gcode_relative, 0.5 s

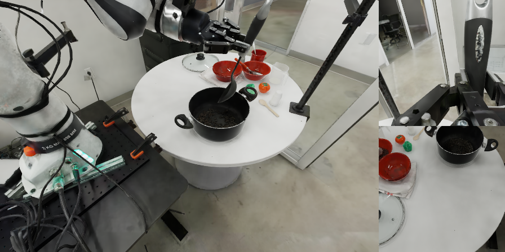R 448 -271 374, 31 -94 -17, -94 -28 -16, 26. Camera 62 -463 550, 45 48 -76, 70 -71 -4

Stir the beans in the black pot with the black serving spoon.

G91 G1 X0.0 Y0.0 Z0.0 A0.0 B0.0 C0.0 S0.0
